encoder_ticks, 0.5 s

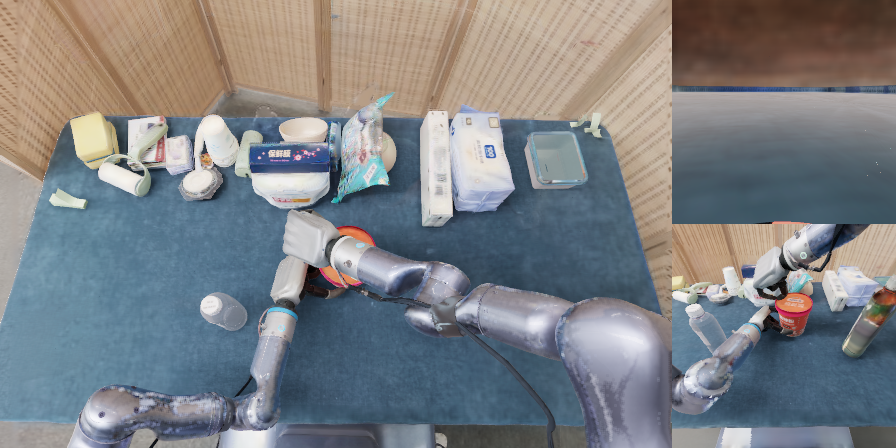R joints 90 -78 4 -79 -65 18 -38, 462 18 116, -3 -11 -99, 35 93 -11, 1, tips -21 102 110, -37 114 130, -35 79 81, -47 80 67, -56 85 47. L joints -53 -124 -19 -67 38 70 3, 434 -12 35, 26 -95 -17, 97 26 0, 82, tips 28 76 133, 39 151 135, 33 86 75, 49 85 63, 61 85 46. Camera 231 -14 828, 36 0 -93, 3 -100 1
3070,1163,2093,1148,1305,2252,1619,1,-21,102,110,-37,114,130,-35,79,81,-47,80,67,-56,85,47,1446,640,1837,1282,2480,2849,2083,82,28,76,133,39,151,135,33,86,75,49,85,63,61,85,46

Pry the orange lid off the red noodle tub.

3001,1178,2110,1110,1247,2336,1625,0,-21,102,110,-37,114,130,-35,79,81,-47,80,67,-56,85,47,1446,640,1836,1281,2482,2850,2083,37,28,76,133,39,151,135,33,86,75,49,85,63,61,85,46
